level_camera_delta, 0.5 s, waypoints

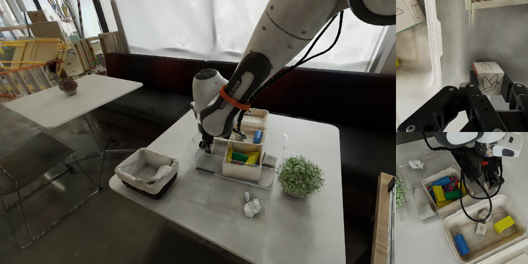R 10 514 634, 0 98 20, -39 19 -90, 31. Camera 542, -4 56 83, 100 7 0

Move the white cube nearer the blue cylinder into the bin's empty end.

R505477491500500500515
